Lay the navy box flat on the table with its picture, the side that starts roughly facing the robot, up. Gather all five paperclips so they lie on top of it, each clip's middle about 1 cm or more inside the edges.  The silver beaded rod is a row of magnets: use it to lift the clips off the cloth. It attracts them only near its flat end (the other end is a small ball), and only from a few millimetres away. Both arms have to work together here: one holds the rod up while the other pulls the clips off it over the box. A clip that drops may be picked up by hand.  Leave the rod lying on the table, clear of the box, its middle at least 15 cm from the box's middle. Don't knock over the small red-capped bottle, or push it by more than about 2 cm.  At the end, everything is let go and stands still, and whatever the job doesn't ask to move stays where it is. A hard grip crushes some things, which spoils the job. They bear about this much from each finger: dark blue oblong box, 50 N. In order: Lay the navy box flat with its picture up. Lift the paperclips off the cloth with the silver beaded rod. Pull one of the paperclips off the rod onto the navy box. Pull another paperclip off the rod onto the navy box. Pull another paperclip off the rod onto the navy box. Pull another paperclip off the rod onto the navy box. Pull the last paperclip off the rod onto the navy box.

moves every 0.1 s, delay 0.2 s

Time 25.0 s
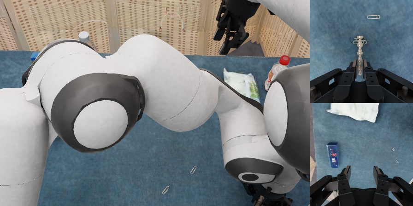C554 R540663415475597495517499402045e554575301 L568728334500600499583500444011e471598327

L508500500
L503500501
hold
hold
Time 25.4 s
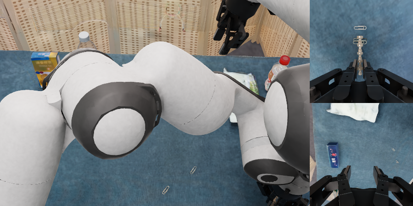C554 R540663415475597495517499402045e554575301 L576728335500600500584500445011e476603327

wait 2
L504503505
L509506510
L510510513
L508512511501499500490
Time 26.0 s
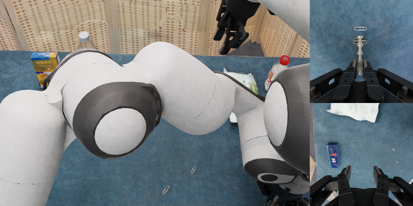C554 R540663415475597495517499402045e554575301 L576729336500600500584500446011e477604327

L504512505
L502510502
L501506500
L501502501
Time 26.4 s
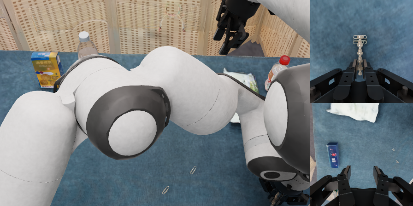C554 R540663415475597495517499402045e554575301 L579734339500600500584500446011e479608329

L500502501
L500502500
L500502500
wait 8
L499495500
L499488500
L491482504499506500490
L482478507499512500490
L466486514499519500490
